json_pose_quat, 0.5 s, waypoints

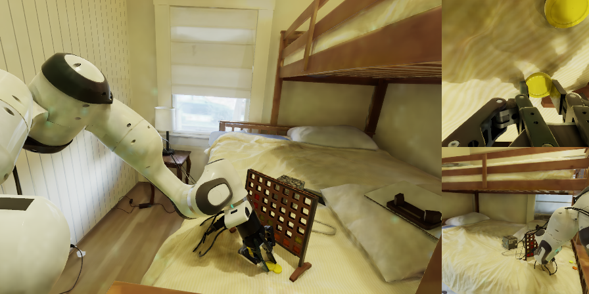R 552 -171 121, 1 -58 -81, 91 -33 25, 30. Camera 30 -280 641, 83 47 -30, 51 -86 5
{"arm": {"position": [0.552, -0.171, 0.121], "rotation": [0.259, 0.798, 0.519, -0.162], "gripper": 0.030}}

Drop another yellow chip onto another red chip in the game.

{"arm": {"position": [0.539, -0.178, 0.149], "rotation": [0.240, 0.794, 0.536, -0.160], "gripper": 0.000}}
